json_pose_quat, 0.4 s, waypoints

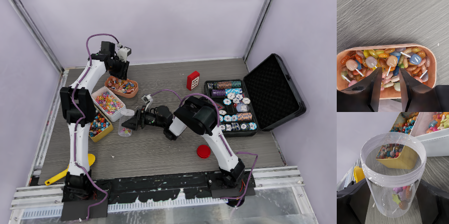R 289 136 79, 29 96 2, 69 -19 -70, 64. L 567 165 95, 52 -30 -80, -52 -85 -2, 27. Camera -194 -40 894, 54 -2 -84, -7 -100 -2
{"right": {"position": [0.289, 0.136, 0.079], "rotation": [0.611, -0.677, -0.172, -0.371], "gripper": 0.064}, "left": {"position": [0.567, 0.165, 0.095], "rotation": [0.079, 0.912, -0.258, 0.310], "gripper": 0.027}}

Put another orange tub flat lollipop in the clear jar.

{"right": {"gripper": 0.022}, "left": {"position": [0.571, 0.162, 0.089], "rotation": [0.082, 0.907, -0.266, 0.316]}}
